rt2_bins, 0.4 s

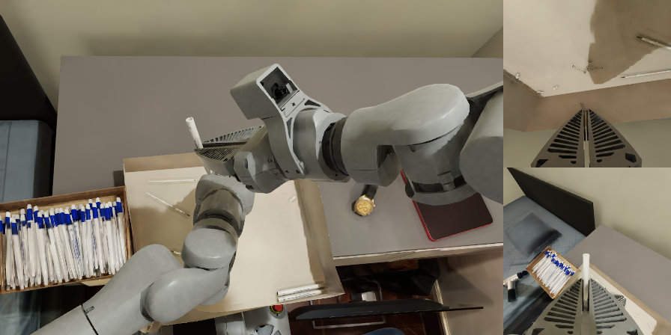R 610 -30 322, 36 48 -80, 66 -73 -14, 8. L 673 -104 79, 68 -28 -68, 30 95 -8, 4. Camera 372 27 881, 34 -19 -92, -14 -98 15

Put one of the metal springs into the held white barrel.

0 128 128 128 128 128 128 245 131 140 149 113 106 115 251
